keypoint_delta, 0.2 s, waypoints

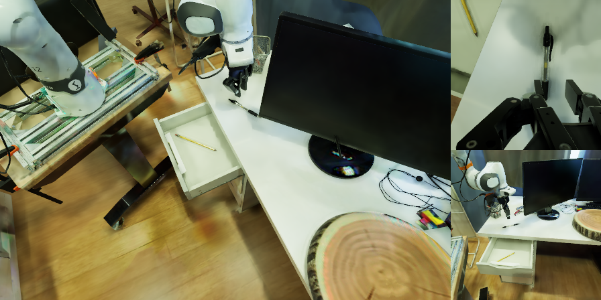R 45 638 543, 11 99 -7, 61 -1 79, 32. Camera 733, -1 89 45, 100 1 0

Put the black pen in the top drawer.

R511507498496499492500501500
